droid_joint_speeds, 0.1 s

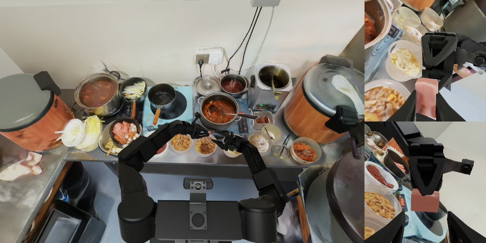R joints -24 28 28 -72 24 27 -59, 467 -120 207, 25 95 19, 63 -30 72, 50. L joints 52 -17 -68 62 93 -34 -42, 478 -74 218, -6 -93 -35, -78 -18 60, 21. Camera -86 38 1331, 50 2 -87, 2 -100 -1

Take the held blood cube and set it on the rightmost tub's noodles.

[0.00, 0.00, 0.00, 0.00, 0.00, 0.00, 0.00, 0.49, 0.00, 0.01, 0.00, 0.01, -0.01, 0.01, 0.00, 0.81]
